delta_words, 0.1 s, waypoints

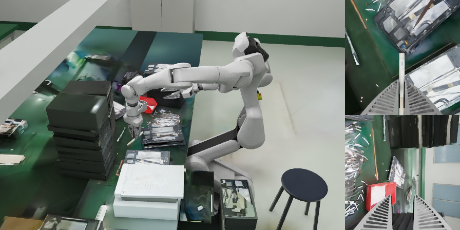R -53 1111 1874, -92 34 20, -33 -94 7, 43. L -209 1154 1472, -2 99 11, 83 8 -55, 9. Camera 1294, 0 56 83, 100 0 0

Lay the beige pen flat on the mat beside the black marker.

R down 1 tipaway 0 open 1 L left 22 down 23 away 54 ccw 9 tipleft 2 close 9
